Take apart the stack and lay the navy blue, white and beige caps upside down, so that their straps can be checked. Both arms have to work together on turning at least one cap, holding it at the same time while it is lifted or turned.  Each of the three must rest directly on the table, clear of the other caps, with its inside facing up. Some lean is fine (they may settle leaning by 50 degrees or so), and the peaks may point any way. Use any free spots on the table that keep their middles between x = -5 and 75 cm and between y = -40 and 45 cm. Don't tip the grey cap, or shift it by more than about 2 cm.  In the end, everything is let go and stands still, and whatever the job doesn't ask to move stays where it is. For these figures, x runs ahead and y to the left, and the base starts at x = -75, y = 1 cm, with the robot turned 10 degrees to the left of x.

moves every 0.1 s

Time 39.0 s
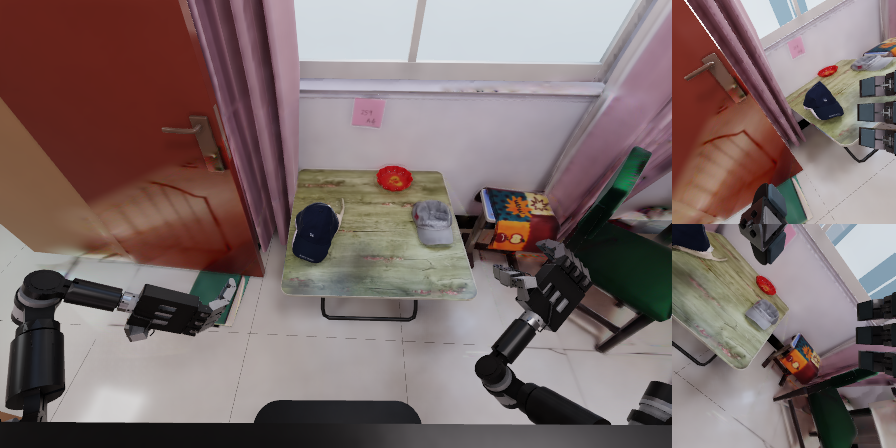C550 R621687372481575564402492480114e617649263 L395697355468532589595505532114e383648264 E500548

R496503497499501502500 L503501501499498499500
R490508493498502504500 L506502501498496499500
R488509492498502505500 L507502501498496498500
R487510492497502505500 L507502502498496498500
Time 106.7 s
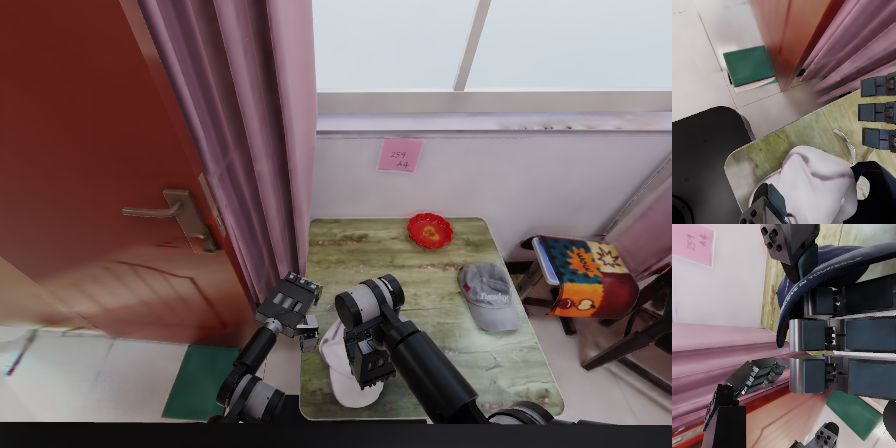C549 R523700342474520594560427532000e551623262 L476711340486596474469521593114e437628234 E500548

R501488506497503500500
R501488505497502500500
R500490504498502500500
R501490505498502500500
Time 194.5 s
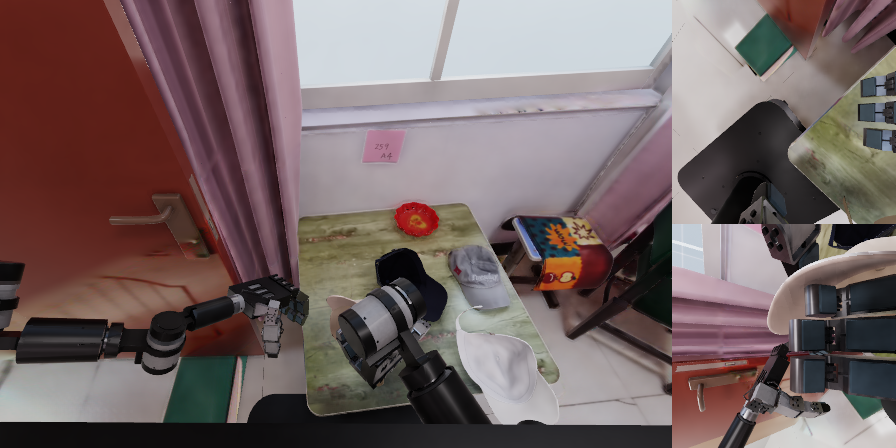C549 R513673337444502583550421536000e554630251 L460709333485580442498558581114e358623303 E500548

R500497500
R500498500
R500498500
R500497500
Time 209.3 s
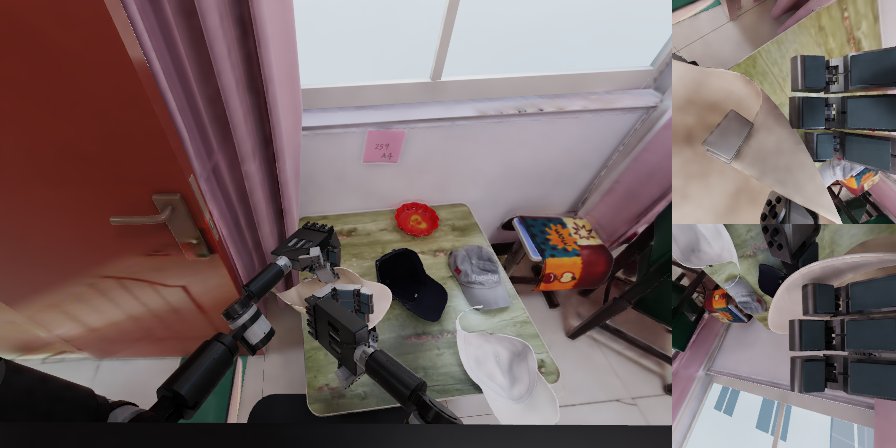C549 R517676332577536553548524415000e589645237 L497693371530589467495536593000e425640269 E500548

R501505501504500504500 L497499501503500504500
R501505500503499504500 L498500500502500503500
R500504500503499503500 L498499501502500503500
R500503500 L498499501502500503500
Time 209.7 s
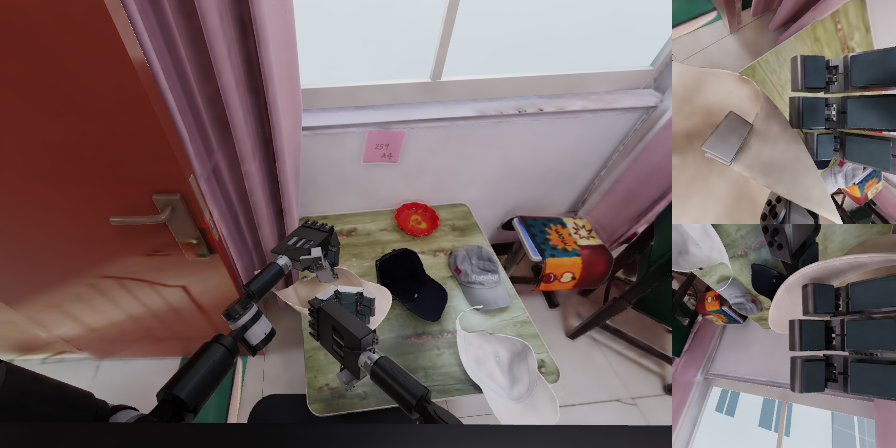C549 R517678332574538555547530417000e592644233 L496693372525592470493532594000e426640268 E500548

R500503500502500502500 L499499500502500503500
R500504500502500503500e494493483 L499500500502500503500
R500503500e491491481 L499500500
R499502499501500502500 L499499500501499501500e496502499
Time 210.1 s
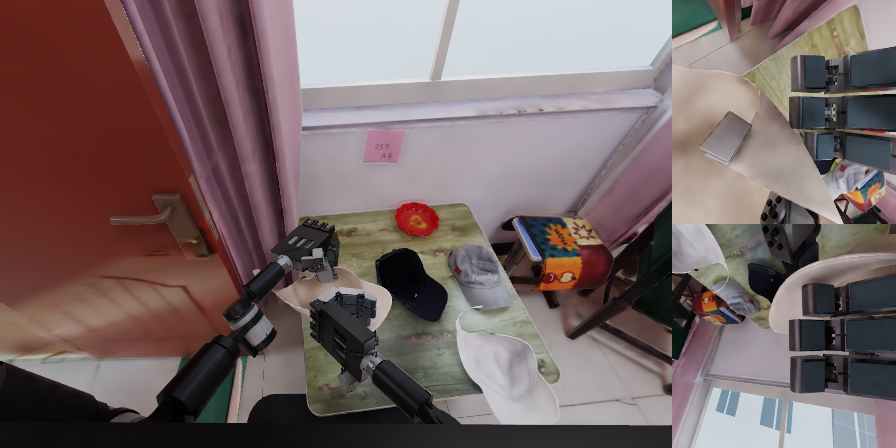C549 R517680333573539556546533418000e589642228 L496693372522594473492529595000e426640267 E500548

R500502500501500503500 L499499500501499502500
R500502500 L500499500501500502500
R500502500502500501500e486488484
R500502500502500502500e482485480 L499500500501500502500
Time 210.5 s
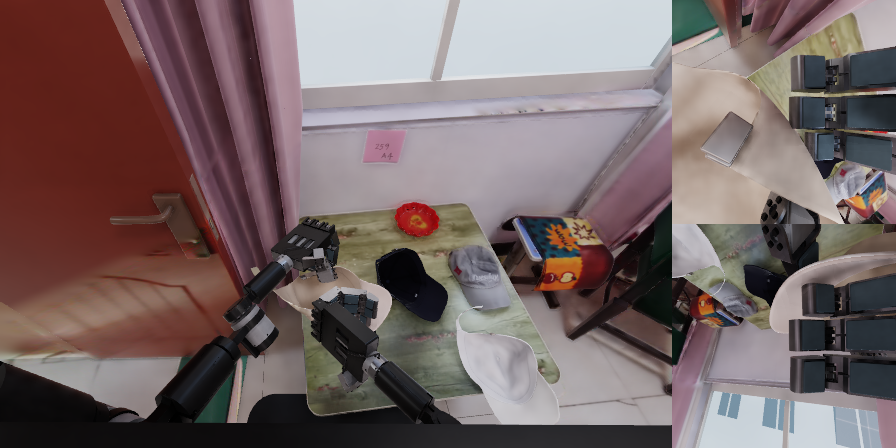C549 R518681333572539557545537418000e585637222 L495692372519595475490528596000e426640267 E500548

R499502498e489490488 L499499500
R499503499500500502500e493494494 L499499500501500501500
R499503499501500503500 L500500500501500502500
R499503499501500503500 L499500500501500502500
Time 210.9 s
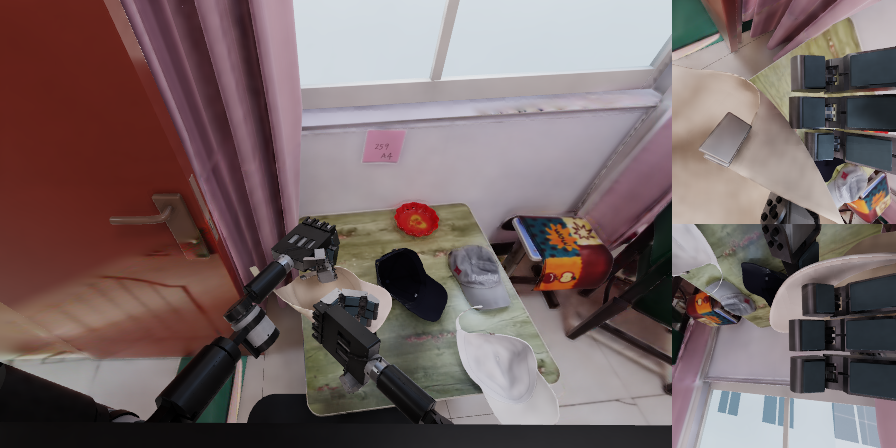C549 R518682333571539558544539419000e580633218 L495692372517596476490526596000e426640266 E500548

R499503499501500503500e499498498 L499499500501500502500
R500503500e502501500
R499502499
hold
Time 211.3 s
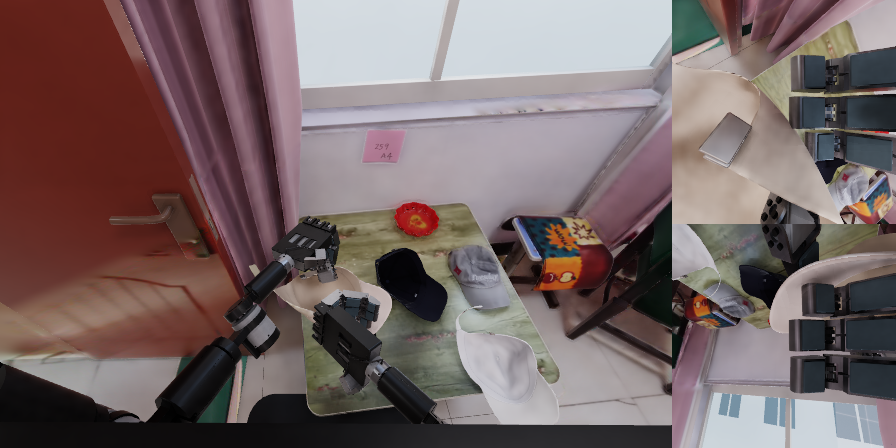C549 R518683333570541558543541419000e579633217 L495692372515596477489525596000e426640265 E500548

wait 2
L498500498501500500523
L496500495501500500523
L494500493500500500534
L493499492500500500524
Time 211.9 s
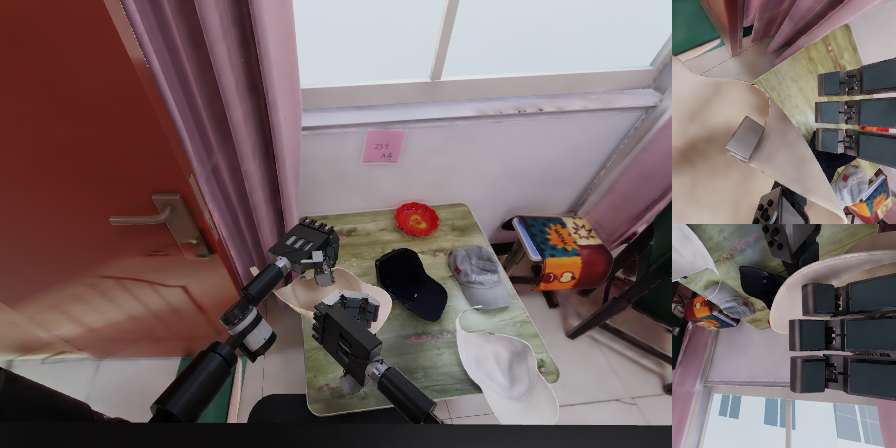C549 R517683332570541558543540419000e579633217 L493691371515596478489524596043e425641263 E500548

L495494496500500500508
L497490500
L497488503
Re505504502 L497488503
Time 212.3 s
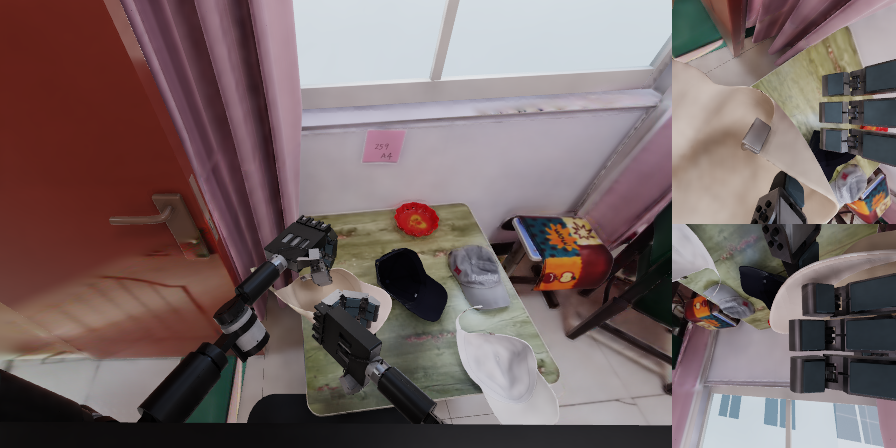C549 R517683332570541558543540420000e579633217 L491687370516596477489525596051e417643264 E500548

Re505504502 L497487504
L497487503
L497487503
L497491503
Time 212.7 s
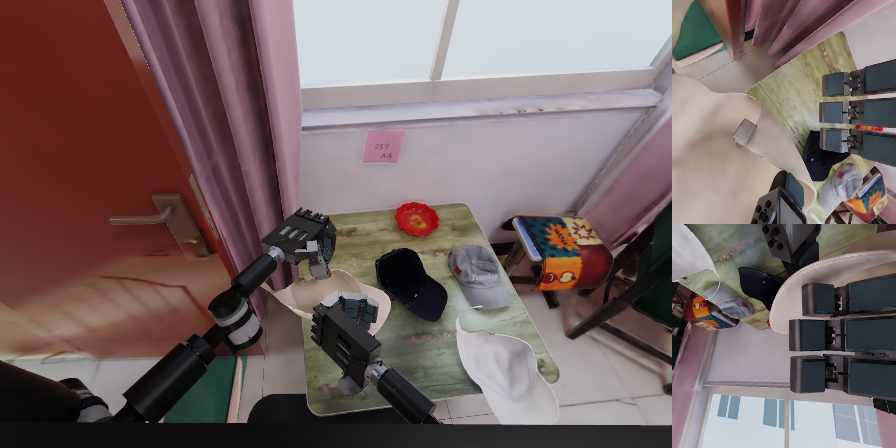C549 R517683332570541558544540419000e580634218 L490682371515596477489524596051e407645270 E500548

R502505501 L497492500
R504511503499499499500 L496490496
R504512503 L495488495
R505512504500500498500 L495489495
